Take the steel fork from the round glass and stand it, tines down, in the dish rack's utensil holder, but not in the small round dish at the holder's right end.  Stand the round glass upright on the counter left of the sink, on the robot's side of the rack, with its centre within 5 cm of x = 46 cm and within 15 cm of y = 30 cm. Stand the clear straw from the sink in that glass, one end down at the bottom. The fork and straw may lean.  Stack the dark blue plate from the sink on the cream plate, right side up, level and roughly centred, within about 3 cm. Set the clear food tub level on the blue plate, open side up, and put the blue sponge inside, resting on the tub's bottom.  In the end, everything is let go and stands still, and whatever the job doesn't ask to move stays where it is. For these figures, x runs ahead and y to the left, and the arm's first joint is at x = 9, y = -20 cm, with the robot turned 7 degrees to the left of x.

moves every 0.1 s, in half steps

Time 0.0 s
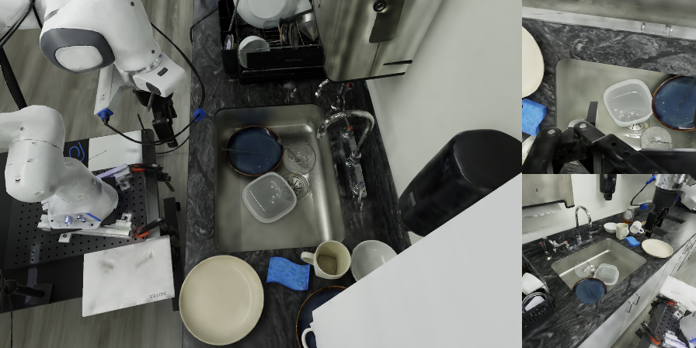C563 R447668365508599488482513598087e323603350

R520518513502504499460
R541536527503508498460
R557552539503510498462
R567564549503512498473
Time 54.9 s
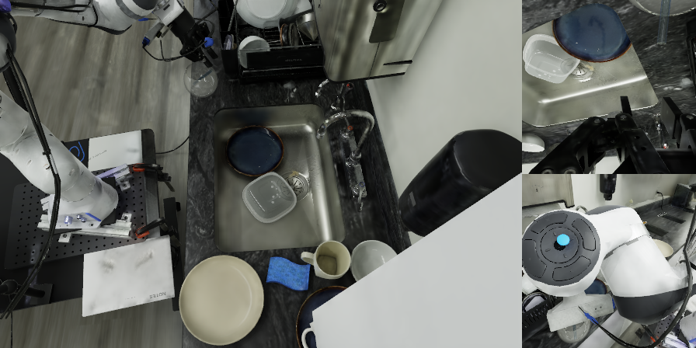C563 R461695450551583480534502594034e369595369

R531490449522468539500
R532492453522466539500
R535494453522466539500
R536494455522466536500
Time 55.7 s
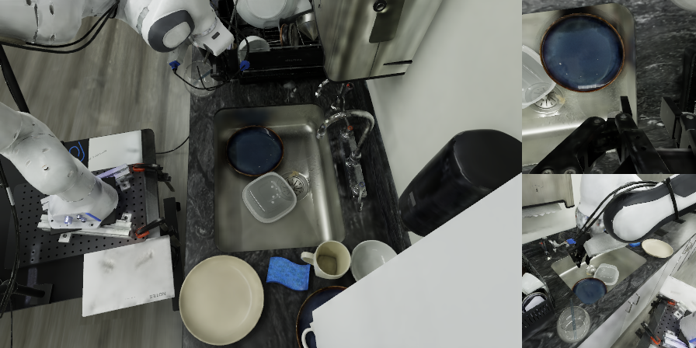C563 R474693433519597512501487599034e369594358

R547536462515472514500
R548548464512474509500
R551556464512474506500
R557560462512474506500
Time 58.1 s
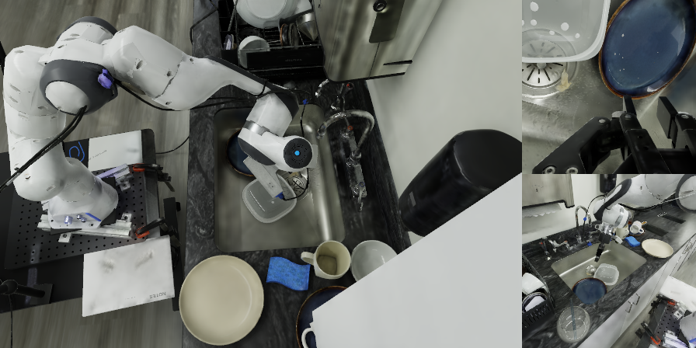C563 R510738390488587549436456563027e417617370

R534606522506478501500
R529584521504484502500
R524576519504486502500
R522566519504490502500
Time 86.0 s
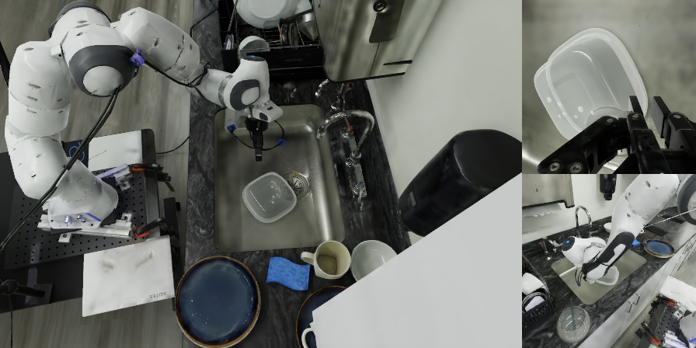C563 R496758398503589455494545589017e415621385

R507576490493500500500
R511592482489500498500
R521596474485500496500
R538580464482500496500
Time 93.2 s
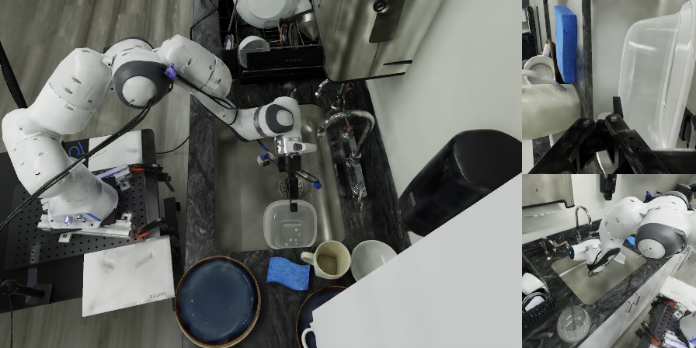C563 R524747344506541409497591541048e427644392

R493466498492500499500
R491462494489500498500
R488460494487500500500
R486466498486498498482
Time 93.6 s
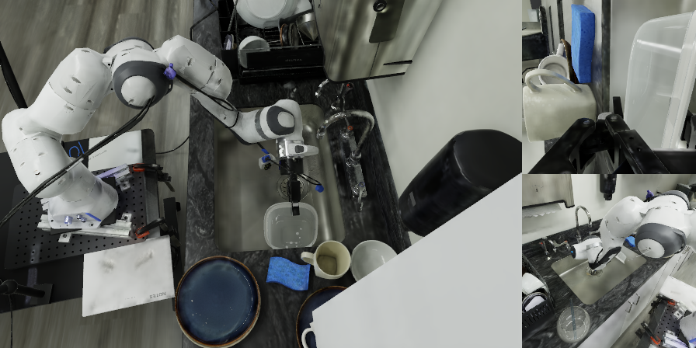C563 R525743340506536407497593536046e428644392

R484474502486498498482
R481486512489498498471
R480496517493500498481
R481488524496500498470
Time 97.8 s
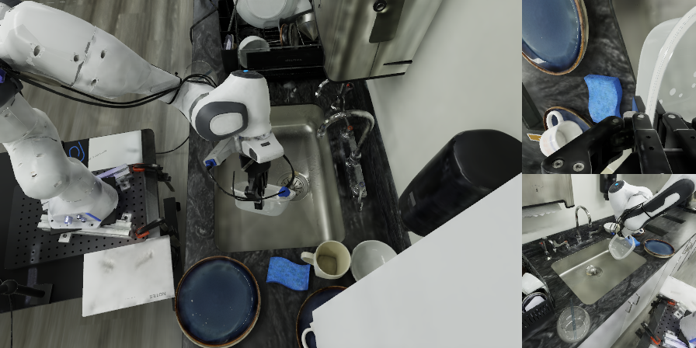C563 R497708333506586450531546583009e385597359

R423472465535540471491
R423474465535538471491
R423474465535538471490
R425474467537540472490
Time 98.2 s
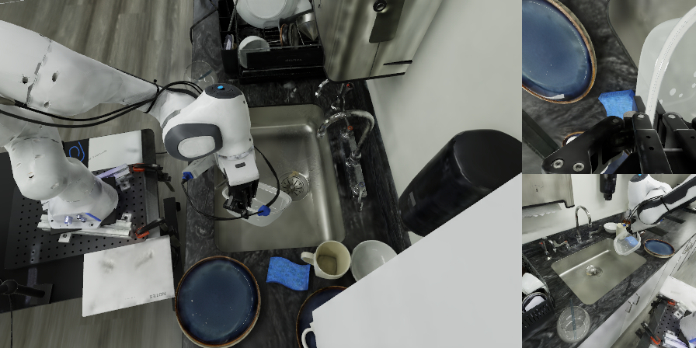C563 R488704325510592463551527581009e373595350

R426472468537540472490
R427472467535540471490
R428476464535538471490
R428482462535538471490
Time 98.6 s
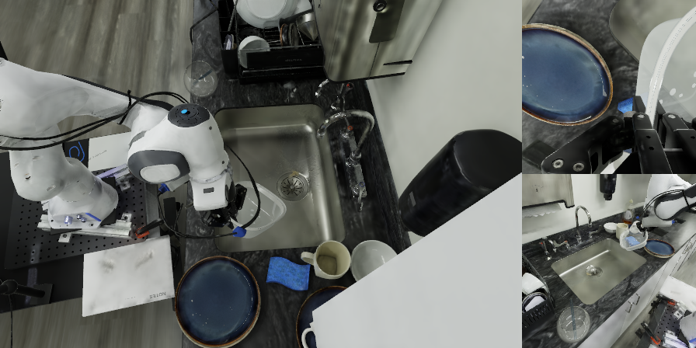C563 R480701318516596476568507573009e359595343

R429494453534536472490
R431502445532536473490
R448504461524526479491
R454512459522524483491
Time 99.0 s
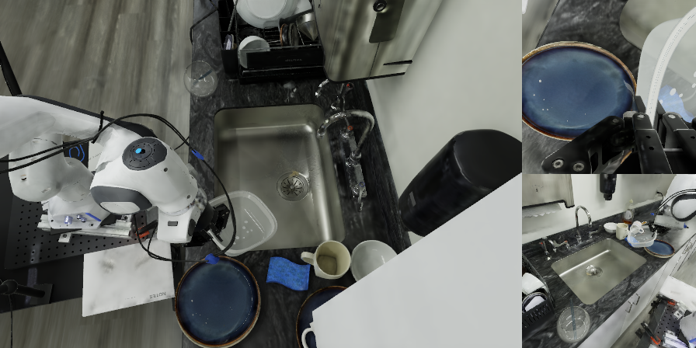C563 R471702308524596486579489561009e347597338

R460518457521522484490
R464522452519520486491
R462530441516518485491
R462532436516518485491
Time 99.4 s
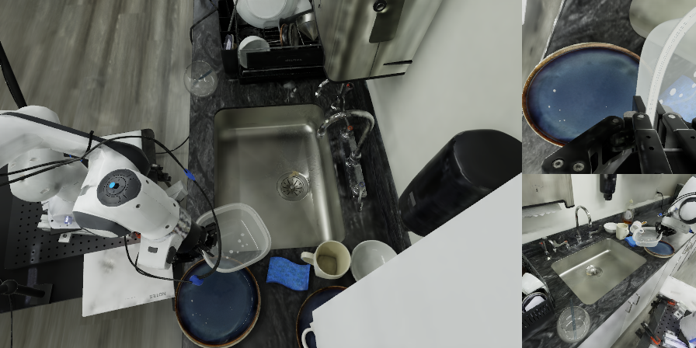C563 R466706299529595492584479550009e343598335

R461536432516518485491
R471526452513512490491
R473528451513512490491
R475530447513512490491
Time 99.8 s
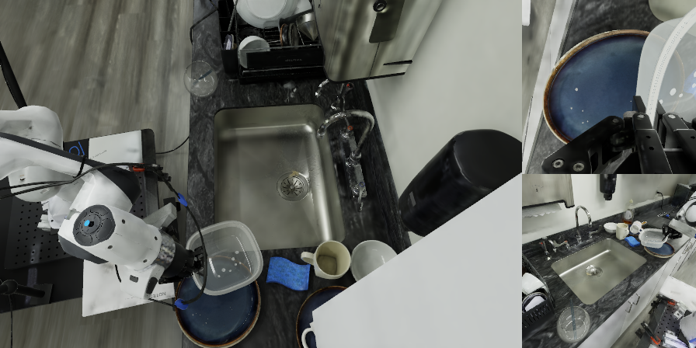C563 R461710289533594496586471542009e342600333

R474536437513514488491
R480530450510510490490
R481532449511510492491
R483534445511512492491
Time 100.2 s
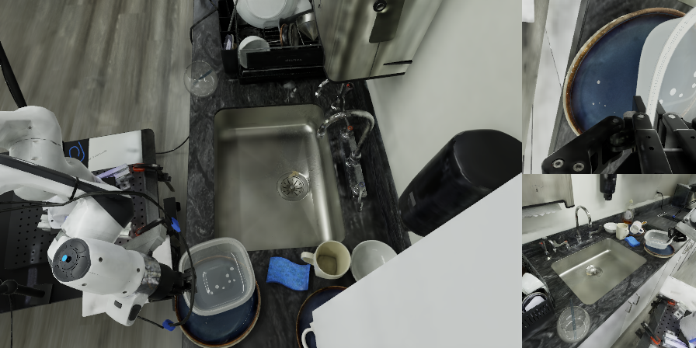C563 R456716281538592500587464534009e341601329

R482536436513514490491
R488526444508510491490
R496530458505508494490
R505532476504504495491e526504475
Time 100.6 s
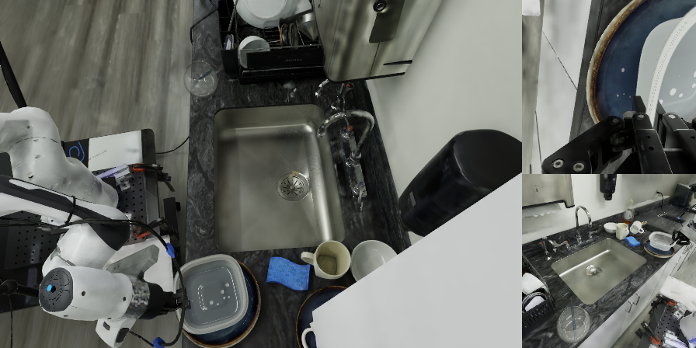C563 R453722273542591502587459526009e342603324

R509536486
R508526491
R506524491
R506520491
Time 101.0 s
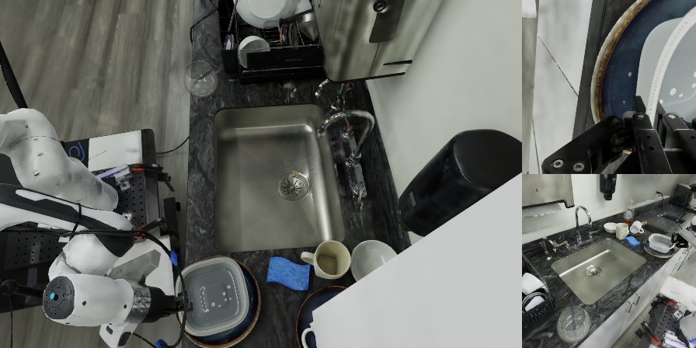C563 R453727272544590504587457525009e344604320

R506520491
R507520492
R505518494
R504512492
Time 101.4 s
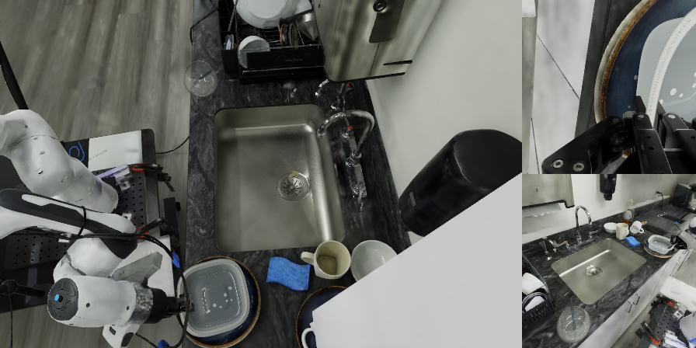C563 R453730272544590503586456525009e346605318

R502512493
R501514494
R499514496
R497512500
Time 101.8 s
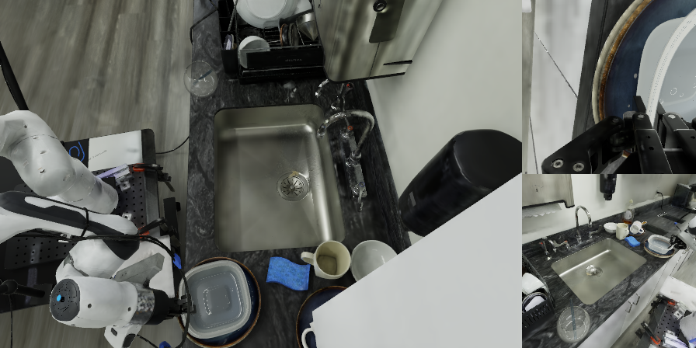C563 R454730271545589503586456525009e347605317

R493512500499500506514
R491512502499500506514
R491512502499500506514
R492512503499498506512
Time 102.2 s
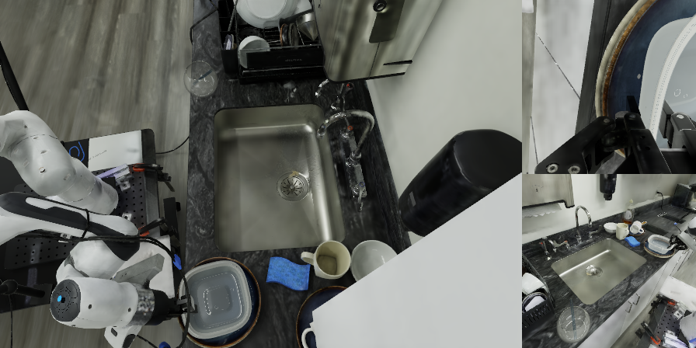C563 R454731271544590503586456525022e347605317

R497506502
hold
hold
hold
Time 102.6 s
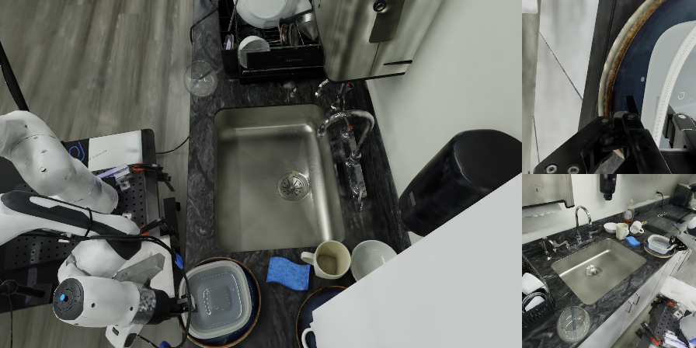C563 R453732271543590502587458526024e349605317

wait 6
R503496500
R503496500
R502496499
hold
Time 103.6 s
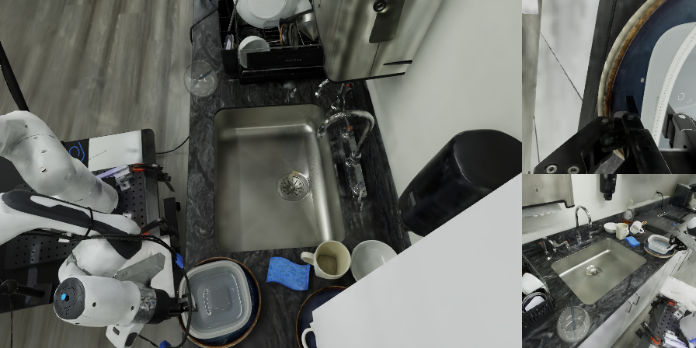C563 R454732271543590502587458526024e349604318

hold
hold
hold
hold
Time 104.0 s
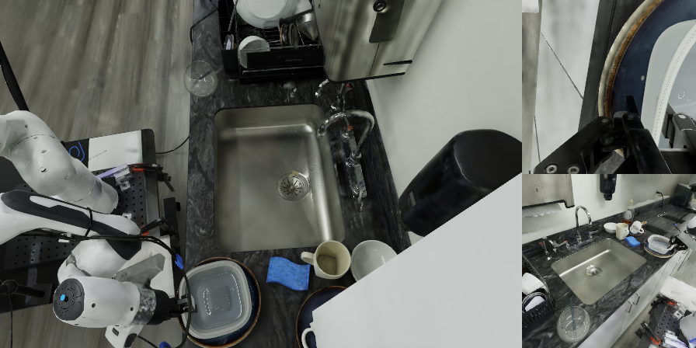C563 R453732271542590502587458526024e349604318

hold
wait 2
R488472501
R476444501
R480428503498496501540
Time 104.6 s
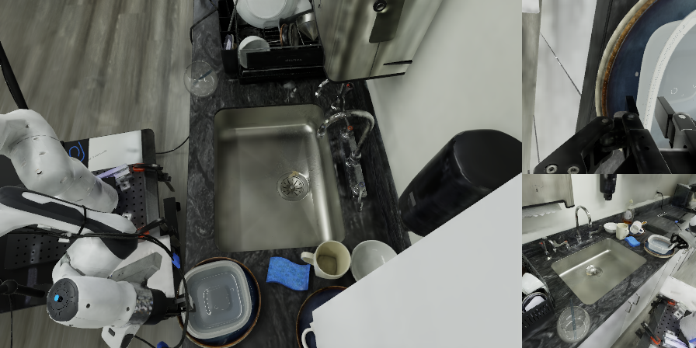C563 R452727271543590503587458526025e346604320

R488428507496490505540
R521446521494478509540
R553460530490466513540
R547480522491472512540
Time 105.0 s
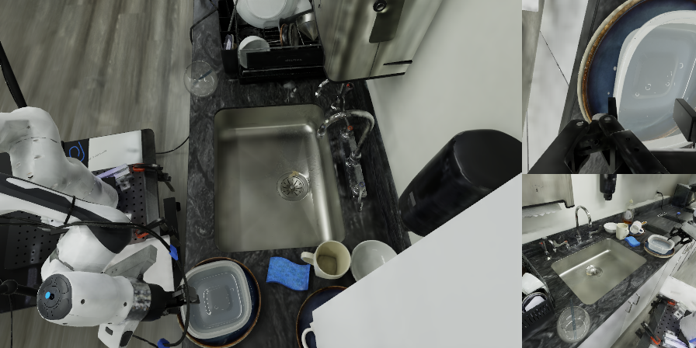C563 R456717274541591506585460535061e342603325

R557488522488468514531
R562492518486464518521
R550498510486470518512
R559496508484468519500
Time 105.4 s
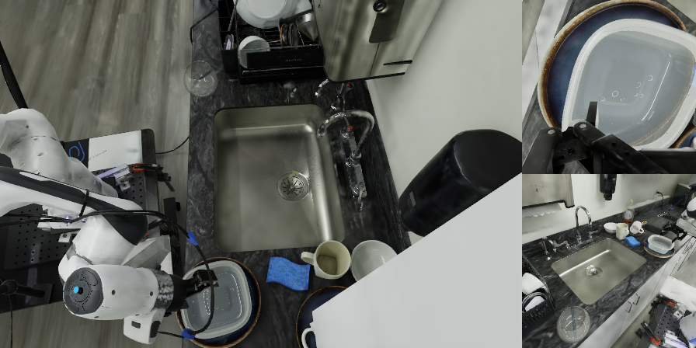C563 R465714280536593511579464550087e348602322

R566496508483464520500
R552498503483470518500
R561496504482468519500
R566494505480466520500
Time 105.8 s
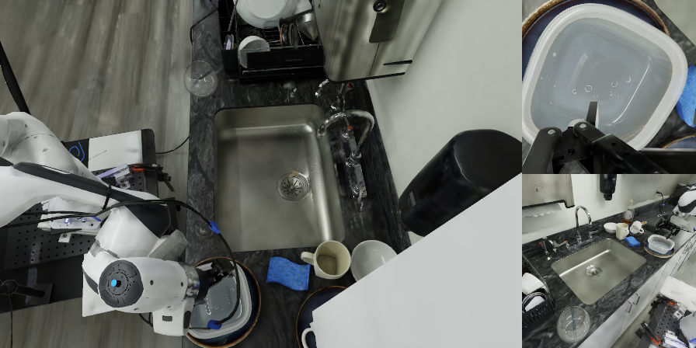C563 R474712283529595513571470564087e357602321

R556496501483472518500
R565500503480470517500
R568504504480466517500
R561508501481470514500
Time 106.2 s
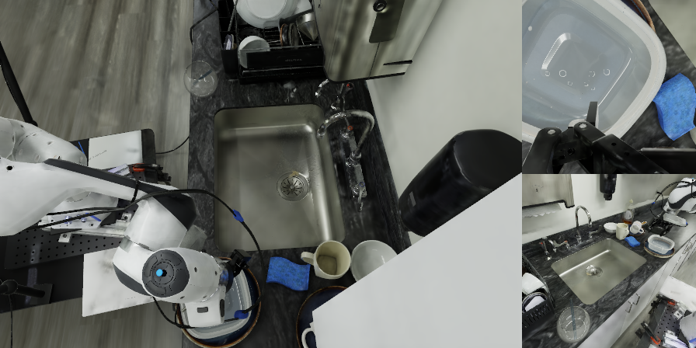C563 R484713287520597512561478576087e368603319

R568514506481470514500
R576522510482468513500
R580530512487468512500
R586538518488470511500
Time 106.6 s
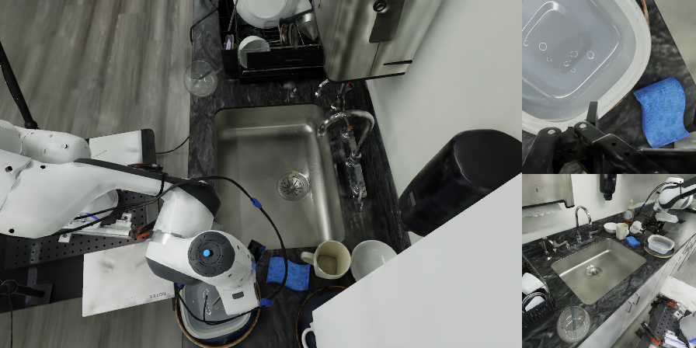C563 R493715291512599508549487586087e378607316

R592542518490470510500
R589544515490474510500
R574534509490480507500
R568530504490484507500
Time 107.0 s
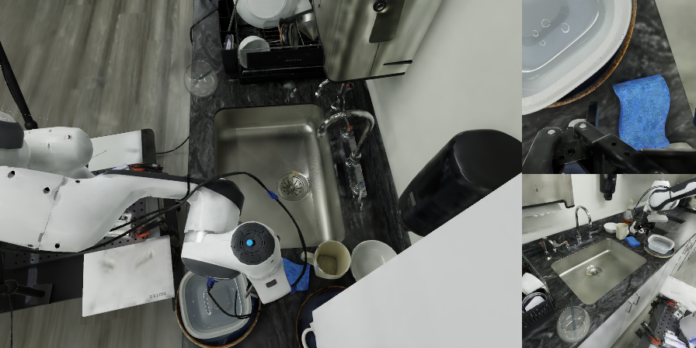C563 R503721296506600508536491593087e387614309

R562524498489486506500
R556518495489488506500
R552516496490488503500
R548512494490490503500
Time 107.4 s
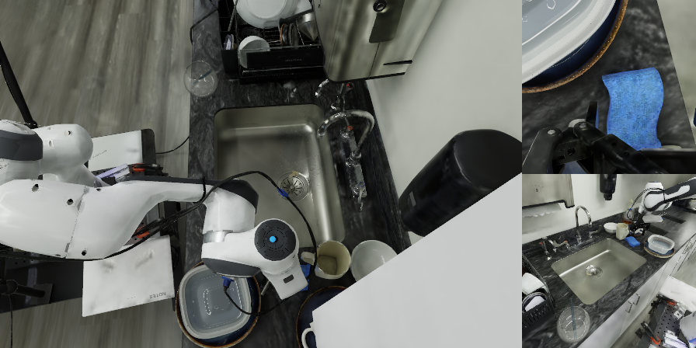C563 R508724298502600507531492595087e394619307

R541510491488490501500
R538508491488492501500
R536506491488492501500
R536504491488492501500
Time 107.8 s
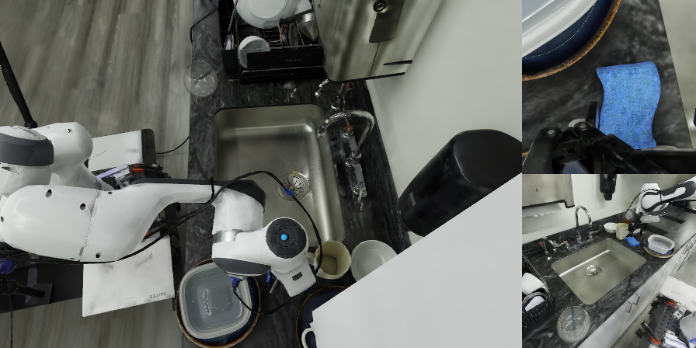C563 R511726299500600507527493596087e397622306

R536504491487492500500
R532502489487494500500
R526500488489496498500
R519498486489498498500
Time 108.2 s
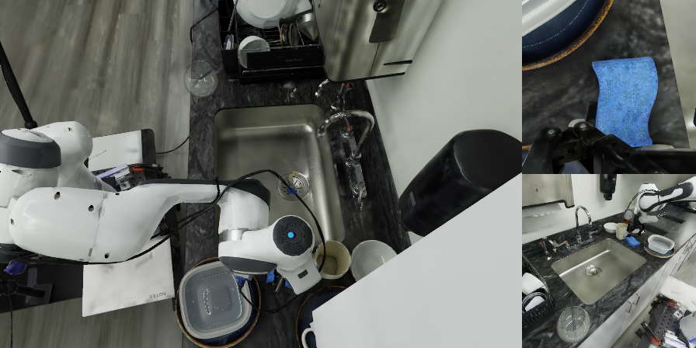C563 R513727300500600507525494597087e399624306

R518496484489498498500
R516496485489498498500
R516494485489498498500
R514496489492498499500
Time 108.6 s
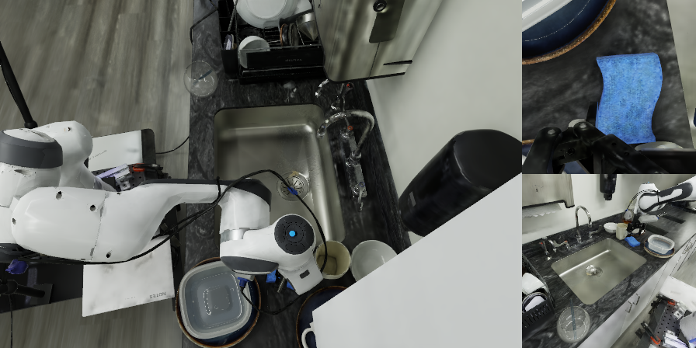C563 R514727298500600504524496597087e400624306

R511496494494500499500
R505498496
hold
hold
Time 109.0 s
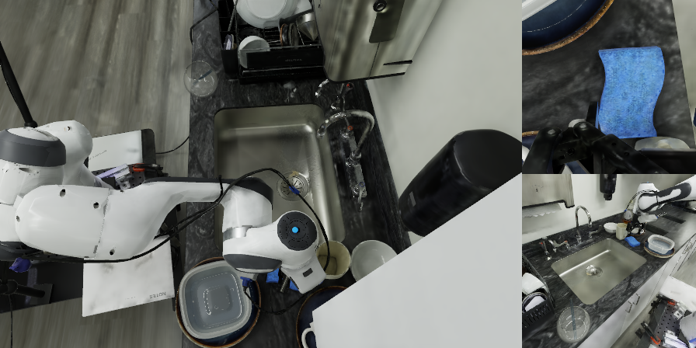C563 R516726298501600502523498597087e401624307

hold
hold
hold
hold
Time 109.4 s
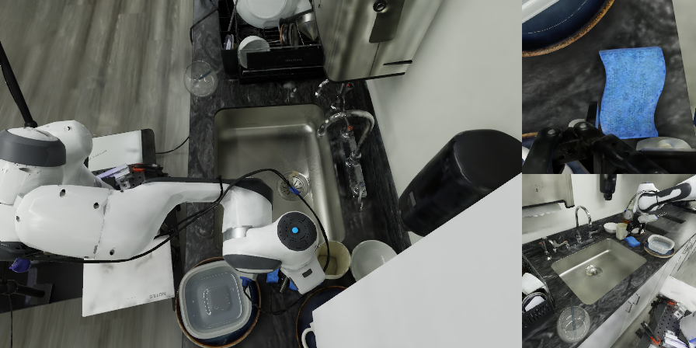C563 R515727298500600502524498597087e401625307

R498528494498500501500
R499558488496500501500
R500574487494500502500
R505580496
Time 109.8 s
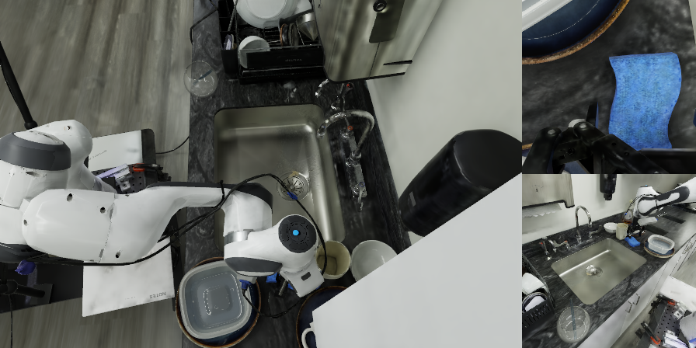C563 R514733295498600499524502597087e402626306

R510574503
R514554505
R512536503504498495500
R512518503502498493500
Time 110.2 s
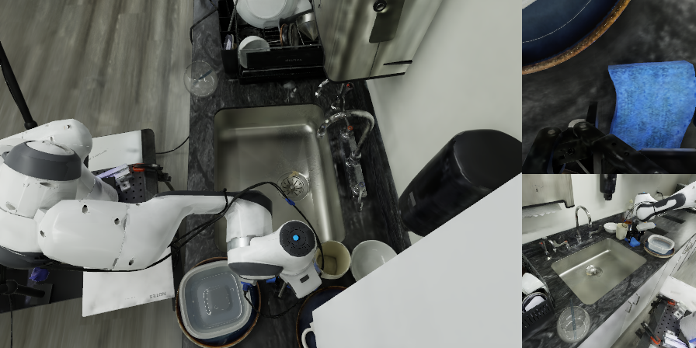C563 R514741296497600499524502597087e405630304

R514508502501500494500
R513504500501500494460
R513502500501500494460
R513504500501500494460
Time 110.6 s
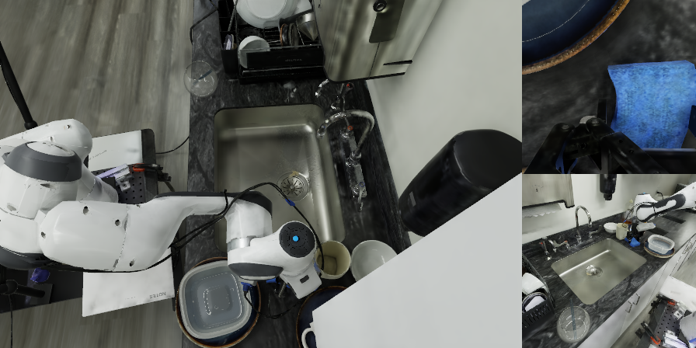C563 R514741296497600499524501597068e405630304

R513504500501500494460
R511504502501498494460
R507504502500498497460
R504506502502498499460
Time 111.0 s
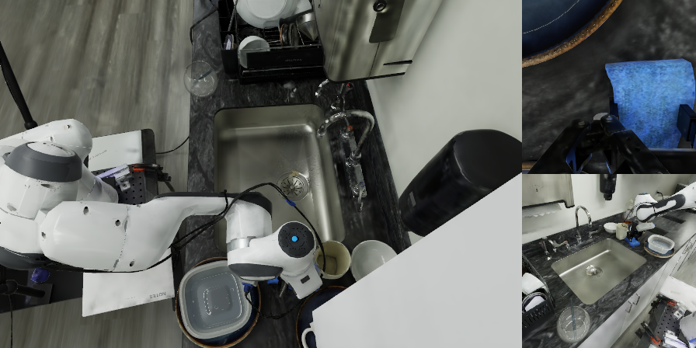C563 R515741295499600499524501597054e405630304

R501504502500498500460
R501504502
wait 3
R495492494
R492484486
R490454483
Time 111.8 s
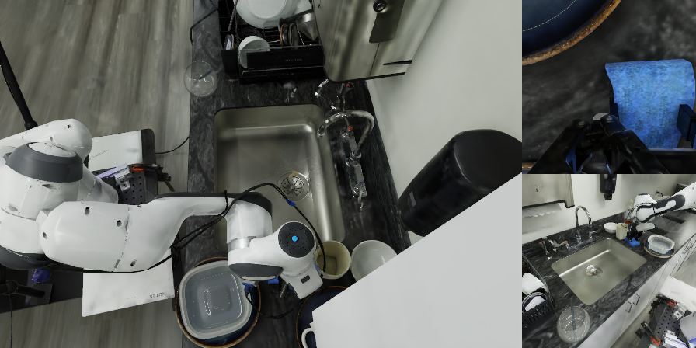C563 R516741295499600499524501597054e405630304

R487424480
R485390484
R479366489
R475352497e457442523
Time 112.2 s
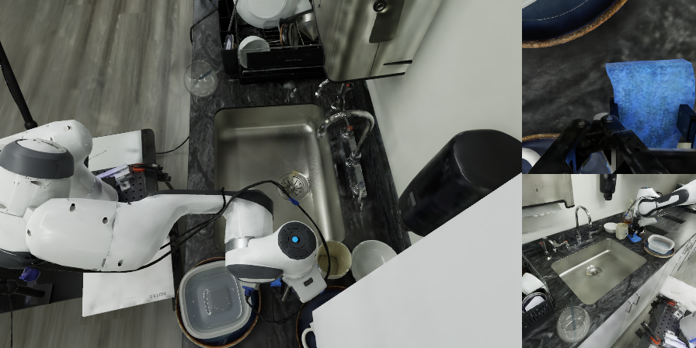C563 R517730292502600499523501597054e402628305

R473348501e458442524
R474386505502500506490
R472428506504500505490
R472464509505500506490
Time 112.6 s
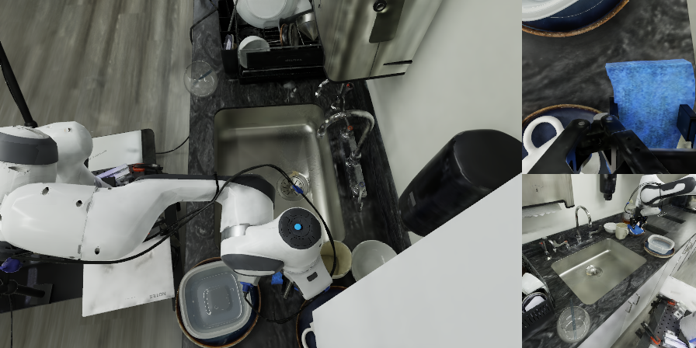C563 R517716291502600497524502597054e399623306

R472482509505500506490
R472486509505500506490
R472486509505500506490
R476484508504500505490
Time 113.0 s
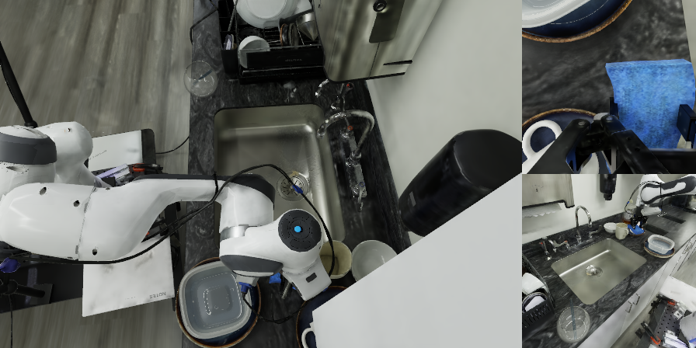C563 R516715292501600500524500597054e398623306

R481486504
R487490502
R491496502
R494500502
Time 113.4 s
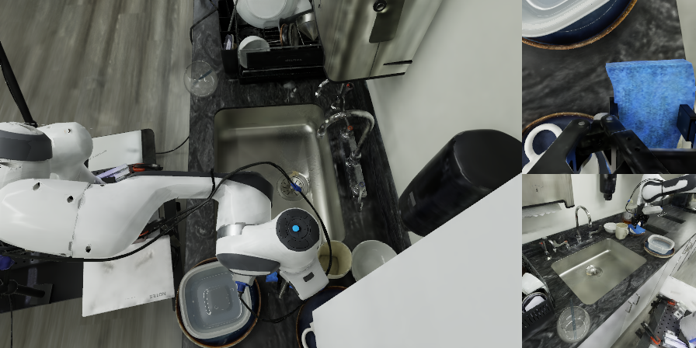C563 R514713292500600500524500597054e397621307

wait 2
R503502498
R506502498
R506500498
R507500500
R507500500
R507500500
R507500500
R486500495500516500490
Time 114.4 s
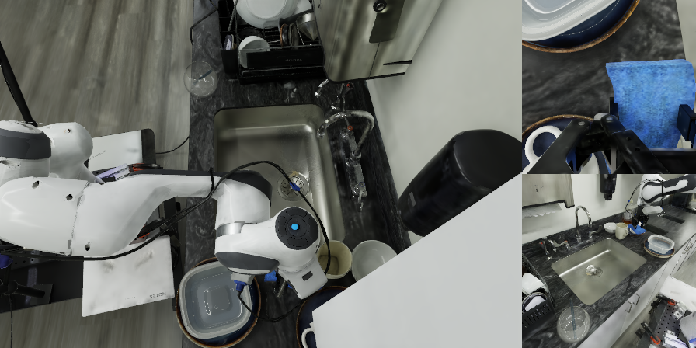C563 R513714293499600500524501597054e396621307

R466498491502532499490
R445496487502546499490
R428494484499552498490
R419492486497554500490
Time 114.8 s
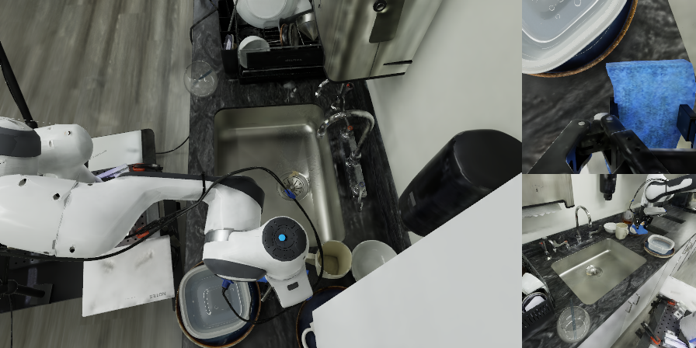C563 R508713290500600502543498590054e392618308

R414492490497554500490
R414492492497556502490
R414494492497556502490
R417494493496556501490
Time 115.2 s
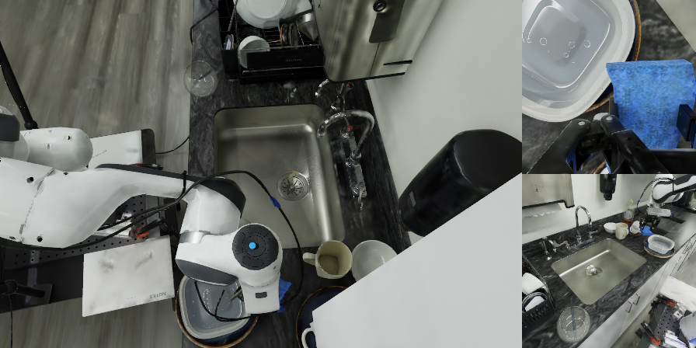C563 R497712288501600504566497575054e384611313

R417494493496556501490
R416496491496556501490e451450565
R416496491494556502490e456452571
R417496490496554501490
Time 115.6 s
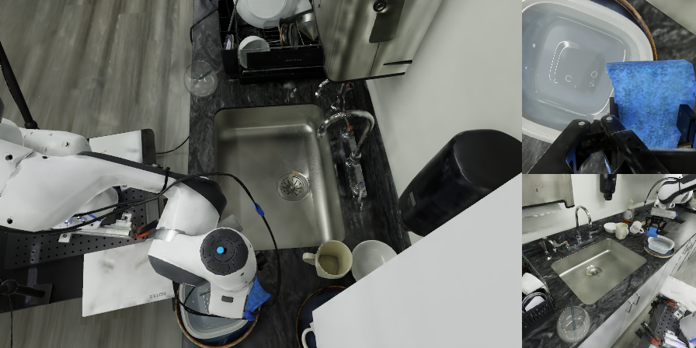C563 R486711286502600504584496554054e378604320

R420496490497554502490
R422506486495552504490
R425514484495550504490
R437540477494536502490
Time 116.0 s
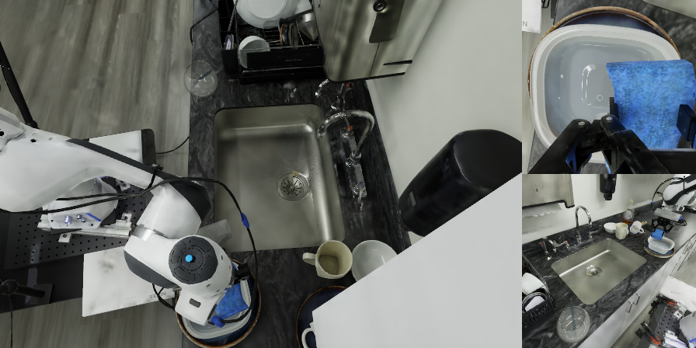C563 R476711283502600504595496531054e374600328

R448562471494522502490
R464574472494512502490
R480576480497506500490
R496570491
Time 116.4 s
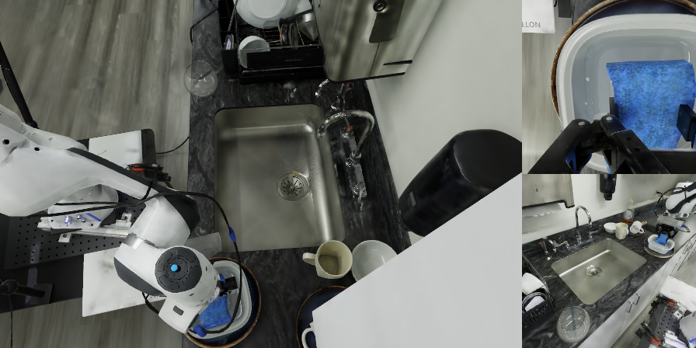C563 R468720279501600501597499523054e374600329

R508564501
R514550505
R515544506
R516538505
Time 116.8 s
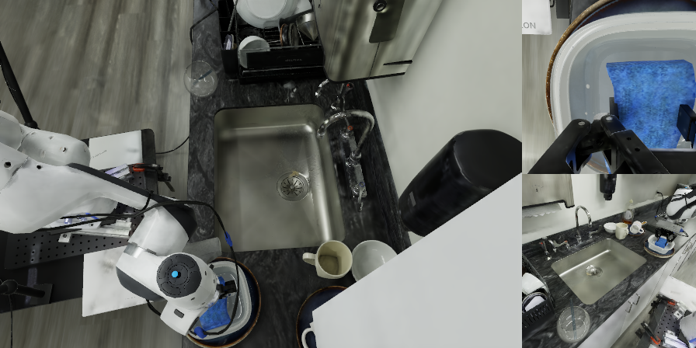C563 R468727278502600502597498523054e374602323

R514534505
R514532505
R514532505
R514526505
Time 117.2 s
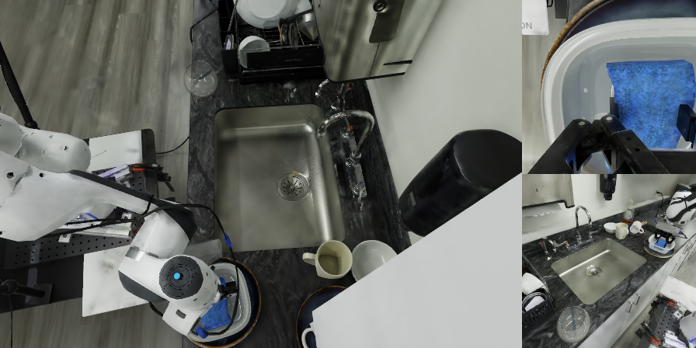C563 R468730278502600502597498523054e374603321

R514524505
R511522504
R511520504
R511518504
